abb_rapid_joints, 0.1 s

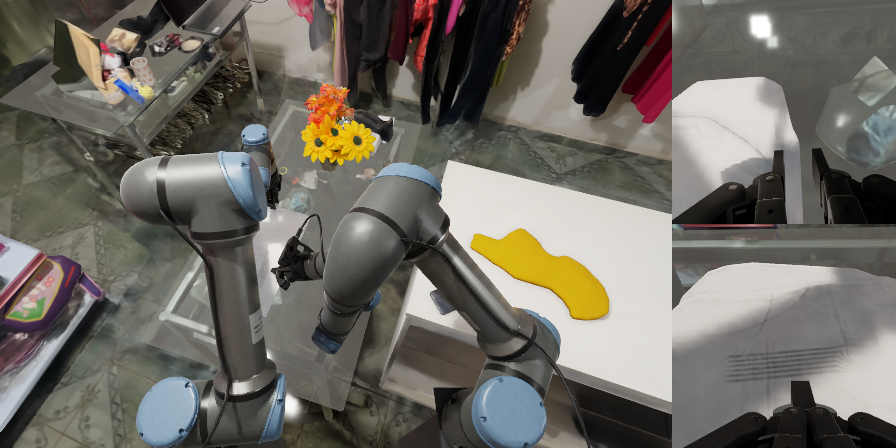R joints -32 -140 -122 42 101 -10, 414 191 31, 24 72 -65, 95 -32 0, 0. L joints -85 -133 -91 -47 90 -68, 678 225 20, -1 -1 -100, 95 -31 0, 21. Camera -95 -11 1031, 56 2 -83, 1 -100 -2
T_ROB_R: MoveAbsJ [-32.3,-140.4,-122.2,41.5,100.6,-9.7], vmax, fine, tool0;
T_ROB_R: g_MoveTo 0.0;
T_ROB_L: MoveAbsJ [-85.2,-132.6,-91.2,-46.6,89.8,-67.8], vmax, fine, tool0;
T_ROB_L: g_MoveTo 21.4;

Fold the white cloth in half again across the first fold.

T_ROB_R: g_MoveTo 0.1;
T_ROB_L: MoveAbsJ [-85.2,-132.9,-91.2,-46.3,89.9,-67.8], vmax, fine, tool0;
T_ROB_L: g_MoveTo 20.9;
